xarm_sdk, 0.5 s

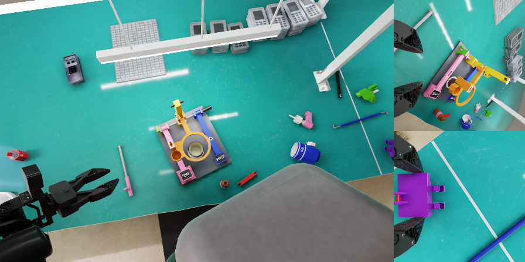R 169 -721 22, 0 2 -100, 82 -57 -1, 72. L 275 300 152, 32 -77 -56, -70 -59 41, 49. Camera 168 51 861, 27 -6 -96, -21 -98 0
right.set_servo_cartesian([169.2, -721.1, 22.0, -179.6, -1.0, 55.5])
right.set_gripper_position(663)
left.set_servo_cartesian([275.3, 300.0, 151.9, 143.8, -46.2, -22.0])
left.set_gripper_position(453)

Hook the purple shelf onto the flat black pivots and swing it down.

right.set_servo_cartesian([170.2, -721.2, 36.9, -179.8, -1.1, 55.6])
right.set_gripper_position(277)
left.set_servo_cartesian([275.4, 300.0, 152.2, 143.8, -46.3, -22.0])
left.set_gripper_position(460)
